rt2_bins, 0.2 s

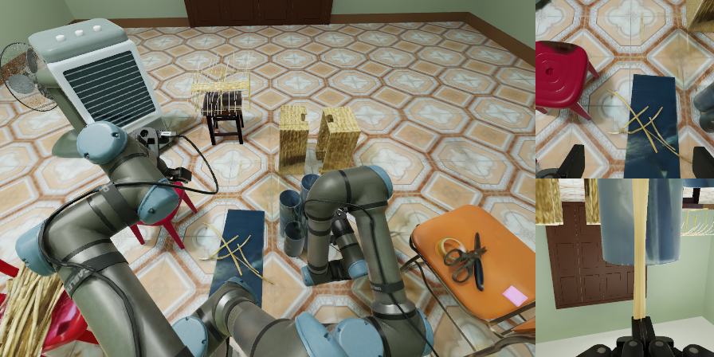R 515 -236 487, 96 27 9, -27 96 0, 3. L 377 291 772, 47 0 -88, 1 -100 0, 88. Camera -79 -6 1315, 65 2 -76, 1 -100 -2

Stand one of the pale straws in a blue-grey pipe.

0 122 127 87 128 128 128 254 128 128 128 128 128 128 0
